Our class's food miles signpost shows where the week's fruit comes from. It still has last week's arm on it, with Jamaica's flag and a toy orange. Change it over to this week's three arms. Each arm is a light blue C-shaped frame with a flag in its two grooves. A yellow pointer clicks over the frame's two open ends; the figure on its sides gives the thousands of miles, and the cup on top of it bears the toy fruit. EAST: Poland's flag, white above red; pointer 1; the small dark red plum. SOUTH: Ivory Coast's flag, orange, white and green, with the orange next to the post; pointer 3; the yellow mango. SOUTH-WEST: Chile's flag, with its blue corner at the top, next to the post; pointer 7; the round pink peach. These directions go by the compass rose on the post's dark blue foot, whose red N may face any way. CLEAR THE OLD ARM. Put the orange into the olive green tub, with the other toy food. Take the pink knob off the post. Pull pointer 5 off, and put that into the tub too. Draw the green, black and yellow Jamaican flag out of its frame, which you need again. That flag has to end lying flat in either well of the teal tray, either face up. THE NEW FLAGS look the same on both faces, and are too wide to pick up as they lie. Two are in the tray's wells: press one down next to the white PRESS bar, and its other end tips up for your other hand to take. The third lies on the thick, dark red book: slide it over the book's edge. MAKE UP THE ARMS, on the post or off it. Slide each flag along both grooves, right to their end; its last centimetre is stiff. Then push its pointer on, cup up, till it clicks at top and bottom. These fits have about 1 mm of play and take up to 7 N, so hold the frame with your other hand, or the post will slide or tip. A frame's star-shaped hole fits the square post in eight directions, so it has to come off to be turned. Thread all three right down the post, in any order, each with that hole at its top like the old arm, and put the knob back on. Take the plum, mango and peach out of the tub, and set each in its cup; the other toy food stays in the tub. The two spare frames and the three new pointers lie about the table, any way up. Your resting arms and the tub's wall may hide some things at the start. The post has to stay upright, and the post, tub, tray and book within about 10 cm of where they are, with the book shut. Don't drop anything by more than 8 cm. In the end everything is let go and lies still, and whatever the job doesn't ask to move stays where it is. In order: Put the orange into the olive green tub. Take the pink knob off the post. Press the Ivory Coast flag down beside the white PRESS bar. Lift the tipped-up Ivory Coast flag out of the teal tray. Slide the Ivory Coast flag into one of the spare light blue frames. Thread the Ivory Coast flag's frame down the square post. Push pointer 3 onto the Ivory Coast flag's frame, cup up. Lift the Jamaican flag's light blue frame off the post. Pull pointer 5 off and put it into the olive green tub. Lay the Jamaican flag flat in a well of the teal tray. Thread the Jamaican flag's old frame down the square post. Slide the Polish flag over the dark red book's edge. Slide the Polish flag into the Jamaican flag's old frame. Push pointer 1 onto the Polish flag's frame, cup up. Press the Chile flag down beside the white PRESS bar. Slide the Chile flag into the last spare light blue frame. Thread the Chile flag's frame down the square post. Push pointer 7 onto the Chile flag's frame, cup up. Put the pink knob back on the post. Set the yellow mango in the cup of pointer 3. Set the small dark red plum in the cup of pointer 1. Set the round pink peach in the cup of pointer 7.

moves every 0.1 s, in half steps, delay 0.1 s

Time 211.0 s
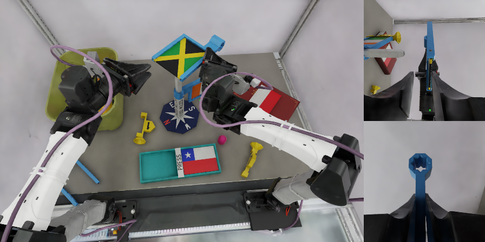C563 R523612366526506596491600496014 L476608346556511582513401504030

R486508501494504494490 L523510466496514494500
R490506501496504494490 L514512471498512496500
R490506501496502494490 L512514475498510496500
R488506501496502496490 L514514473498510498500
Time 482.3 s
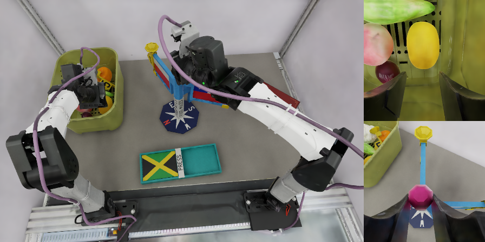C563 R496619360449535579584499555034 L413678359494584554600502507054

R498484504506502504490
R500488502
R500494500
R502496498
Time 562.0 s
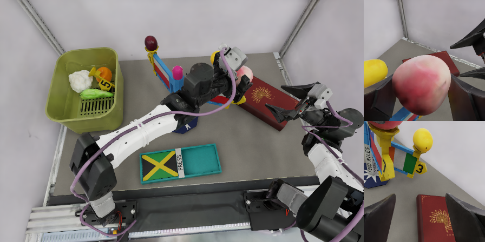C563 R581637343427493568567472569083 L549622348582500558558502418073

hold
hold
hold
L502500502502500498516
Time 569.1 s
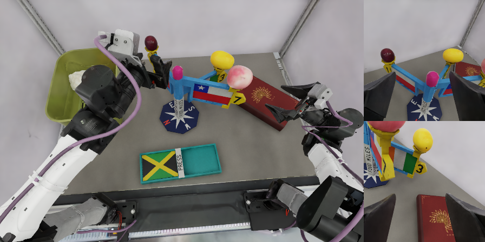C563 R581637343427493568567472569083 L484599347538493592592494462088

hold
hold
hold
hold
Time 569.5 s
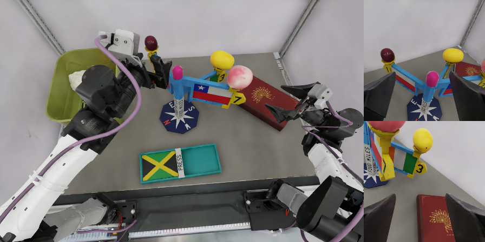C563 R581637343427493568567472569083 L484599347538493592592494462088

done
